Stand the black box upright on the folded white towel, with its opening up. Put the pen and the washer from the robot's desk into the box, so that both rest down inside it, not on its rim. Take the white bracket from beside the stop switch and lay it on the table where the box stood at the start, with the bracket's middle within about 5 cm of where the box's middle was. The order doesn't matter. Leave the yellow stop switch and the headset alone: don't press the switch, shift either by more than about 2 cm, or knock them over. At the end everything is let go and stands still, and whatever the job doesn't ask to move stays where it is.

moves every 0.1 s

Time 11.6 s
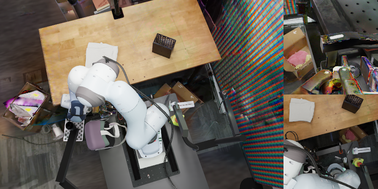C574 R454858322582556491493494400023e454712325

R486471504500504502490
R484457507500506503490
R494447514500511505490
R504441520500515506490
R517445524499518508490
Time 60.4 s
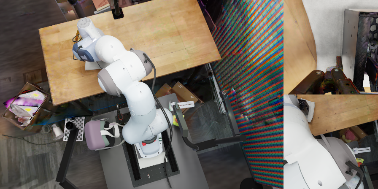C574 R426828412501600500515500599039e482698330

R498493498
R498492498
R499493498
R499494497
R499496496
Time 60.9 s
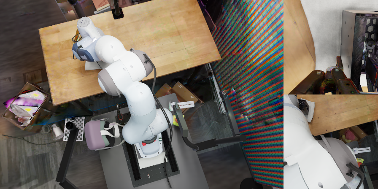C574 R426826413500600501515499599039e482697329

R500498495
R501500495
R502491496
R502480497
R508466498
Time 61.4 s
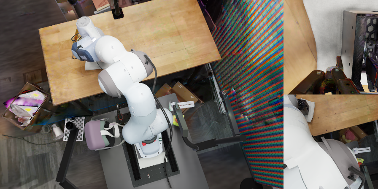C574 R426824412500600501515499599039e483696327

R513456499499499500500
R526459501500498501520
R536465503500497502520
R538477502499497502517
R544487501499497501507
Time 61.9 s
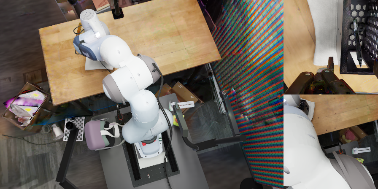C574 R435810413499600501514499599059e489690320

R546493500499496501500
R549495500499496501500
R537497499499497502500
R537496499500497502500
R539496498500497502500
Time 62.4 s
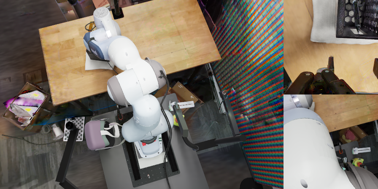C574 R450809413498600500512500599059e494688316

R544496497501496502500
R535497498501497502500
R537497497501497503500
R538497496502497503500
R544498495502497503500
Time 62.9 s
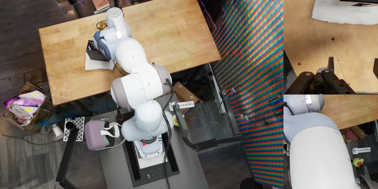C574 R465808411497600499509501600059e498686311

R535498497502497502500
R536498495502497502500
R537499493502497503500
R542499491502497503500
R534499493502497502500
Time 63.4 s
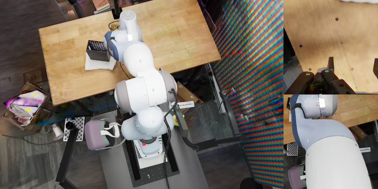C574 R479808407495600499507502600059e501684306

R535499492502497502500
R536500490503497502500
R541501488503497503500
R534500491503497503500
R535500489502497502500
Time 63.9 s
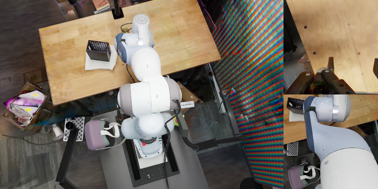C574 R493809402493600499505502600059e505683300

R536500487502497502500
R540501485502497502500
R532500489503497502500
R533501487503497502500
R534501485503497502500
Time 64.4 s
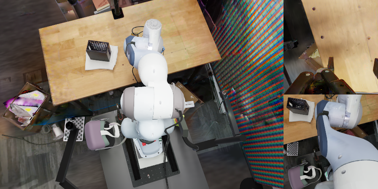C574 R505810396491600498503502600059e507682295

R539502482503497502500
R532501487503497502500
R534501485503497502500
R535502483503497501500
R539503480503497501500
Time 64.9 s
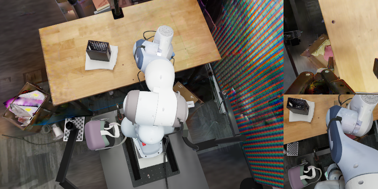C574 R517812388489599498501502600059e509682290

R532502485503497501500
R534502484503497500500
R536502482502496500500
R541504478502496500500
R535502483502497499500
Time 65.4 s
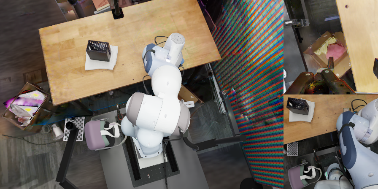C574 R528814379486599498499501600059e511682286

R536503480502497499500
R537503478502496499500
R541504475502496499500
R534503480502496499500
R535503479502496499500
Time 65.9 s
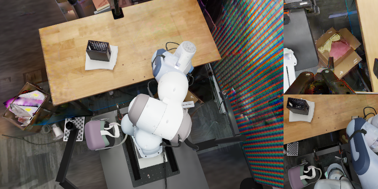C574 R539816370484599498497501600059e512682282

R536503477502496499500
R541505473502496499500
R535503479502497498500
R535503478502497498500
R536504476502496498500
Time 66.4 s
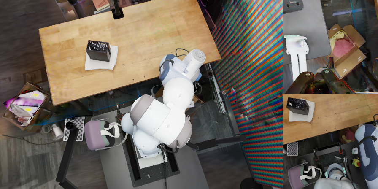C574 R549819361482598498495501600059e513682279

R540506472502496499500
R534504477501497499500
R536505476501497499500
R537506473501496498500
R541508468500496498500
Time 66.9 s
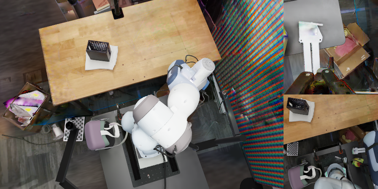C574 R558821351480598499493499600059e514683278

R535507474500496498500
R536510473500496498500
R538513472499496498500
R541515469499496498500
R540525470498496498500
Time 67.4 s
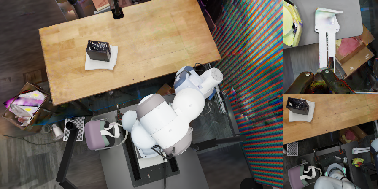C574 R566825340478598500490498600059e516683279

R538533472498496498500
R532531480498496498500
R524535487498497498500
R519535493497497497500
R517533497497497497500
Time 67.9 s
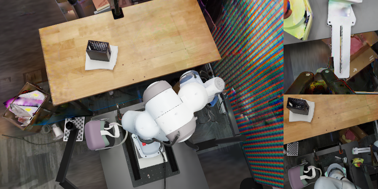C574 R570836334477597501489497599059e521683290

R516530497497497497500
R517524497497497497500
R518519498498498496500
R519515500498498496500
R518513502499498496500
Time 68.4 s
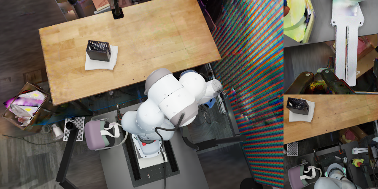C574 R569844333476597499488498599059e523685302

R517512502499498496500
R517512502499498496500
R517512502499498497500
R517511501499498497500
R518508501499498497500
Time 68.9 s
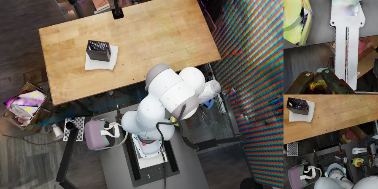C574 R569847333476597499488498599059e524687308

R518506501499498496500
R518504501499498496500
R518502501499498496500
R518502502499498497500
R518501502499498497500
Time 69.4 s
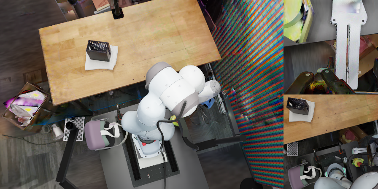C574 R570848333478597498487499599059e524687310

R515502501499498497500
R510502500
R505502499
hold
hold
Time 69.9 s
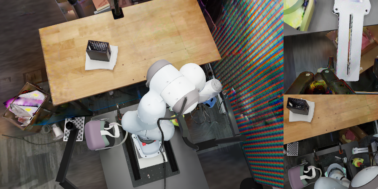C574 R573849333480598497486500599059e525688312

hold
R499498500
R499498500
R499498500
R499498500
R499498500
R499498500
R499498500
R499498500
R499498500
R498499500
R498500499
R498500499
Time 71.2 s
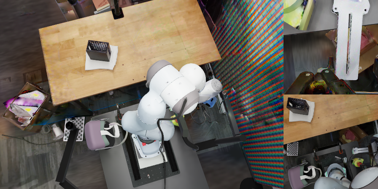C574 R574848334480598497486500599059e525688312

R498500499
hold
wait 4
R498507499
R495513499500502500500
R493520499
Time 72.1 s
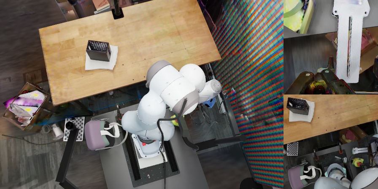C574 R572849333479598498487499599059e525688312

R494525499
R496527498
R498523497
R500521498
R502519500
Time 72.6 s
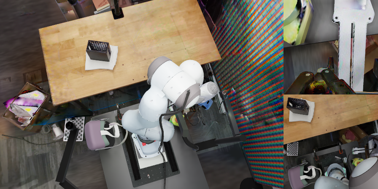C574 R569854332479598498488499599059e527691317

R503518501
R504518502
R504515502
R504516502
R504516502
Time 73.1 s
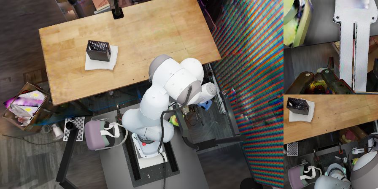C574 R569857332479598498488499599059e528693320

R504515502
R503513502
R503511502
R503510503
R503509503
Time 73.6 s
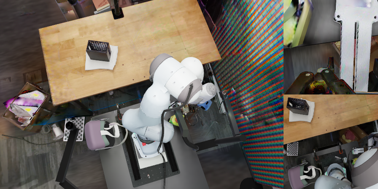C574 R569859332479598498488499599059e529694322

R503509503
R503508501
R502506500
R501504500
hold
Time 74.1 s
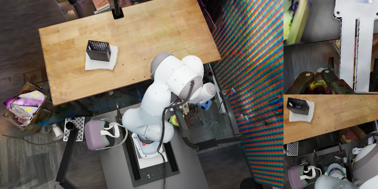C574 R570861333480598497487500599059e530696325

hold
R500498501
R500497500
R499498500
R499498500
R499498500
R499498501
R499498501
R499498501
R499498501
R499498500
R498498500
R498499499
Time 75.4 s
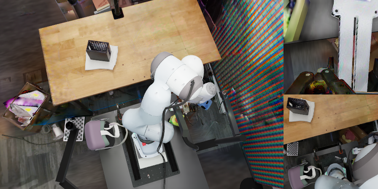C574 R571861333480598498487500599059e530696325

R498499498
R498500498
hold
hold
hold
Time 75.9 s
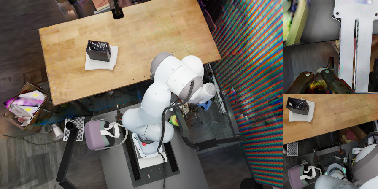C574 R570861333480598498487500599059e530696325

hold
hold
R501500500500500500460
R501500500500500500460
R501500500500500500460
R501500500500500500460
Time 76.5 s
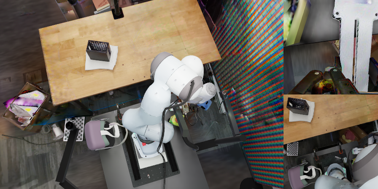C574 R570861333480598498487500599042e530696325

R501500500500500500460
R501500500500500500460
R501500500500500500460
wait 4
R501491503
R501482506
